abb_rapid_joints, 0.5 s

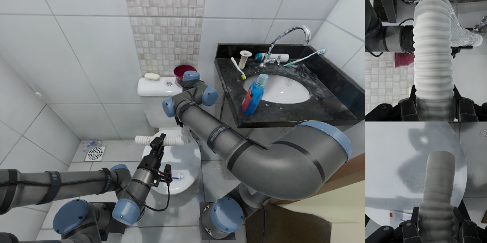R joints -59 -92 -104 -86 100 32, 416 -153 608, -27 4 -96, -4 -100 -3, 41. L joints -147 -88 -145 43 129 80, 271 -44 734, 94 -29 -15, -15 0 -99, 41. Camera -76 -115 1300, 62 -2 -78, -1 -100 2
T_ROB_R: MoveAbsJ [-58.6,-91.8,-103.6,-86.3,100.1,31.5], vmax, fine, tool0;
T_ROB_R: g_MoveTo 41.4;
T_ROB_L: MoveAbsJ [-146.6,-88.2,-145.3,42.8,129.0,79.8], vmax, fine, tool0;
T_ROB_L: g_MoveTo 40.6;

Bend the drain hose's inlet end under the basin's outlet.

T_ROB_R: MoveAbsJ [-58.6,-91.9,-103.6,-86.2,100.3,31.3], vmax, fine, tool0;
T_ROB_R: g_MoveTo 74.7;
T_ROB_L: g_MoveTo 0.0;
